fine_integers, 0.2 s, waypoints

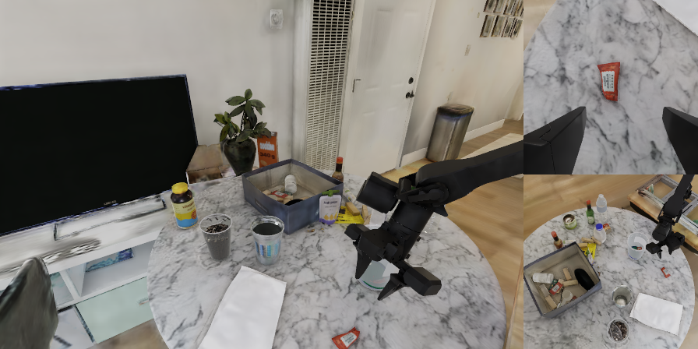R 375 197 132, 14 44 -89, 96 -29 1, 55. Camera 245 605 574, 67 -60 -44, -68 -73 -3
37547,19691,13219,-22550,-16791,-5494,5516

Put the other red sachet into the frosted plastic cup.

37299,21054,10258,-22110,-16785,-5779,6040
